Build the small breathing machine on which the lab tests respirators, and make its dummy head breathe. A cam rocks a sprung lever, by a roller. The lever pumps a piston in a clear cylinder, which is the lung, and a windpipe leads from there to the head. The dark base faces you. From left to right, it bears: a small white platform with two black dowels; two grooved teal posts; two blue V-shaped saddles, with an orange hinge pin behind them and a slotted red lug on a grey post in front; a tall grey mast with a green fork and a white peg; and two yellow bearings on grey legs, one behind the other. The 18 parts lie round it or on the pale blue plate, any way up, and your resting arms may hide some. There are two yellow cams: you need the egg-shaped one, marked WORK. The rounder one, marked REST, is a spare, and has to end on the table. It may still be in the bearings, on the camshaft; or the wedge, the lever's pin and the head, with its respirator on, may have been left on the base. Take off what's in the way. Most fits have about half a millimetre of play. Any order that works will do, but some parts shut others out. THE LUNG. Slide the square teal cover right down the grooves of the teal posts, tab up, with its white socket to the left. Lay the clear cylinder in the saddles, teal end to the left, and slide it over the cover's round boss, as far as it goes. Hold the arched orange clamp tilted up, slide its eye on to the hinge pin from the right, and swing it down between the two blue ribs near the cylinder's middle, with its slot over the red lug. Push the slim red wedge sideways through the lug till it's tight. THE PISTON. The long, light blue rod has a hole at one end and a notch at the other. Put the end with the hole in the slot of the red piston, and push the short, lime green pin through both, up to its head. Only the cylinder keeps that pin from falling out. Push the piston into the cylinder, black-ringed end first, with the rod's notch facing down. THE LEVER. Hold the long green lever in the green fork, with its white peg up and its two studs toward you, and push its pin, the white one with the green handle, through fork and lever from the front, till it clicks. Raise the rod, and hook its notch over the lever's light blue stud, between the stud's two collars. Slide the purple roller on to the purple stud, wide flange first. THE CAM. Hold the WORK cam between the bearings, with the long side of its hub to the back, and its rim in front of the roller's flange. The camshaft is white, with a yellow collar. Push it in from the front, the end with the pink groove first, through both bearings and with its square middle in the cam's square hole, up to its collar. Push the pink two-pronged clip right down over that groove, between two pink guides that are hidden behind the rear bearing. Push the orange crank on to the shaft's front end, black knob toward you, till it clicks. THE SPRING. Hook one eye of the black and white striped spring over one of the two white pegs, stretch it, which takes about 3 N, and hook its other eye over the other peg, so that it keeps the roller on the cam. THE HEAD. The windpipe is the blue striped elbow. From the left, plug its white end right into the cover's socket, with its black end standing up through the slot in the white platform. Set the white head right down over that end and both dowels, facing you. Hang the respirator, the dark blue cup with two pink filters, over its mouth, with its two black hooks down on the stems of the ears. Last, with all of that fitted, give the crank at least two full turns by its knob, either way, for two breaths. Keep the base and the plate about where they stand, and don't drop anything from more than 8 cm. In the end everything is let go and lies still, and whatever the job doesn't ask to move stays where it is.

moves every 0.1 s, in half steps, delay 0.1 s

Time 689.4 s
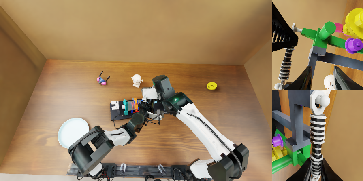C561 R531664348499570572485429569014 L524677337551505586524595481031

R500504500
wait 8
R500504500498498501490
R500506500498498504490
R500506500
R500504500499498506490
R500504500
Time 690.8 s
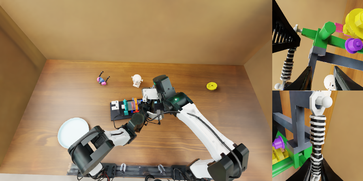C561 R530665348496570571486429569014 L524677337551505586524595481031

R502504499499498506490
R503502500
R503504500500498503490
hold
hold
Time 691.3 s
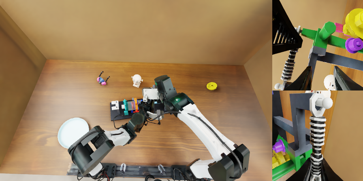C561 R530666348493571571489429570014 L524677337551505586524595481031

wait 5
R496498498
R490498497
R490498497
R490498497
R490498497500500497519
R490498497502500499519
R492498499502500499514
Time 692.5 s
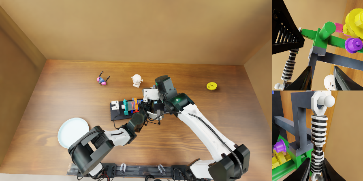C561 R531667348494571570488430570025 L524677337551505586524595481031

R484492502
R483490501502496506500
R483492501502496506500
R483492501502496506500
R484492502501496504500
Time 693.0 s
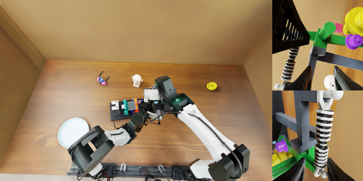C561 R532667348496571570488430570032 L524677337551505586524595481031

R486494501
R490492503
R492492503
R494496502
hold
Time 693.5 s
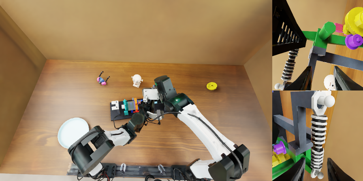C561 R531666348494570571488429569032 L524677337551505586524595481031

hold
hold
hold
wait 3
L489482480502500496500
L477464462505500491500
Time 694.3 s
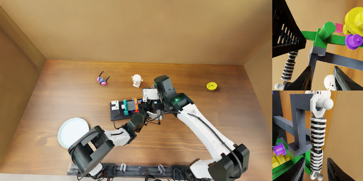C561 R530666348494570571488429570032 L524676337551504586524595481031

L488480440502512499500
L506508434495522509500
L512538429482532516500
L512544422476538514500
L496530437468532502500
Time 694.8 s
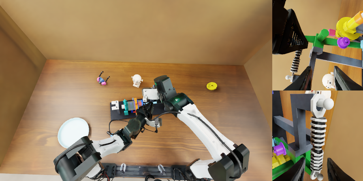C561 R530666348494571571488429570032 L522676326558510581518595475031

L484522454464524493500
L482490481462516481500
L483464501462510474500
L482450509461504470500
L482436516461500467500
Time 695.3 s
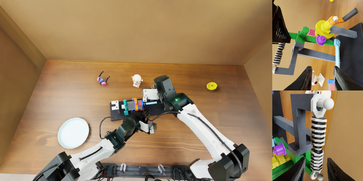C561 R530666348494571571488429570032 L517678319567529569517584448031

L476432519460498465500
L473432521460496465500
L472422520463496466500
L469414519464496465500
L468404515467496465500
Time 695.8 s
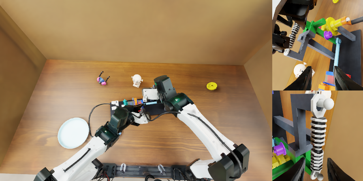C561 R530666348494571571488429570032 L509670323567536565532565431031

L466400512467496465500
L478418507476500470500
L479416506479502473500
L476418501474502474500
L474414503479502476500
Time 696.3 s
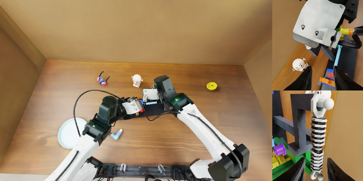C561 R530666348494571571488429570032 L501656325568539561545543422031

L475408504477504475500
L471410502473506476500
L479422506477506477500
L482420504479510476500
L482420499476514476500
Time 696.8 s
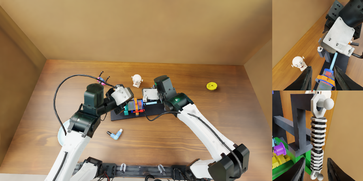C561 R530666348494571571488429570032 L493640325572541555551522417031

L480418501479514476500
R500472490505500503500 L490446503481516479500
R499442480509500505500 L496478508479516483500
R497414474515500509500 L498502514473516486500
R499414480517500512500 L498502514483512488500
